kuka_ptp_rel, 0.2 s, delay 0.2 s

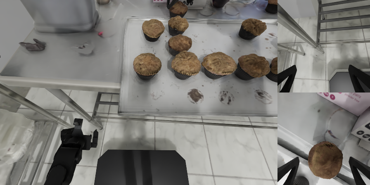R joints -94 22 99 -58 -98 -6 64, 762 -128 57, 31 18 -93, 49 -87 -1, 95. L joints -30 -10 2 104 1 1 -32, 350 278 -299, 67 10 -73, -3 -99 -16, 99. Torso joints 100. Base. Camera 220 24 298, 50 0 -87, 1 -100 0

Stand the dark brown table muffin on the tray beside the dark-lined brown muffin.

R: PTP_REL {A1 0.46, A2 -0.02, A3 0.10, A4 0.05, A5 0.18, A6 0.00, A7 -0.61}
R: GRIP(85.1)
